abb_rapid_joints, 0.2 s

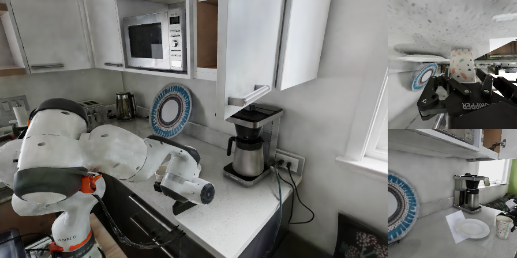R joints 64 -38 -97 -147 31 121 -131, 398 5 59, 15 92 -37, -99 16 0, 81. Camera -80 -705 643, 64 68 -36, 72 -69 -2
MoveAbsJ [64.1,-38.2,-97.1,-146.8,30.5,121.3,-130.5], vmax, fine, tool0;
g_MoveTo 80.6;

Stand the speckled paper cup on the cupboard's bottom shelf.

MoveAbsJ [62.1,-37.7,-94.4,-147.2,31.3,120.7,-129.6], vmax, fine, tool0;
